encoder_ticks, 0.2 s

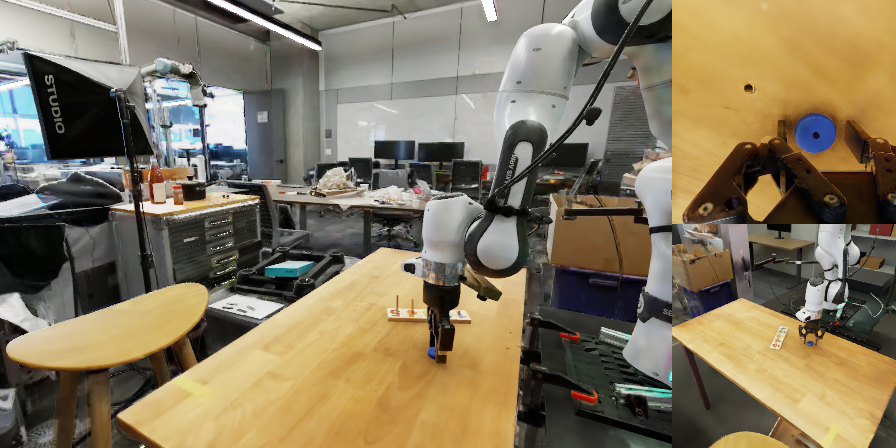R joints 21 19 -4 -150 7 170 -17, 400 116 12, 0 0 -100, -47 88 0, 54. Camera 244 809 445, 50 -84 -21, -86 -51 0
2292,2269,2005,336,2132,3986,1856,54

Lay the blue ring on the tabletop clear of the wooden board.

2309,2211,1984,321,2114,3944,1869,76
